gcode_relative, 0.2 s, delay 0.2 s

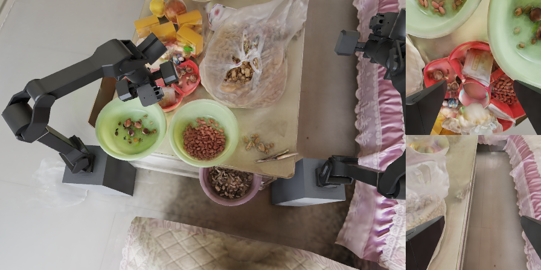R 358 -423 748, 79 -1 -62, -2 -100 -1, 86. L 231 176 607, 16 -19 -97, -34 91 -23, 78. Camera -164 9 1386, 30 1 -95, 6 -100 1

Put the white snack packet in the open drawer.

T2 G91 G1 X16.6 Y-11.0 Z-42.3 A5.0 B2.9 C-0.9 S77.6
